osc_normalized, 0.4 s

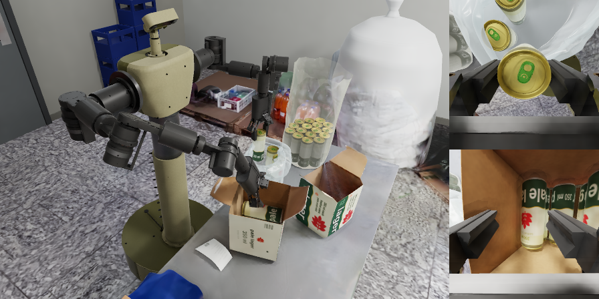R 568 -98 186, 15 47 -87, 28 -86 -42, 62. L 386 206 229, 0 1 -100, -34 -94 -1, 54. Camera 935 -886 982, -46 68 -56, 83 56 0

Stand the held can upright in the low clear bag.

[-0.009, 0.025, -0.141, 0.065, 0.020, -0.004, -0.66, -0.003, 0.021, -0.119, 0.000, 0.000, 0.000, -0.07]
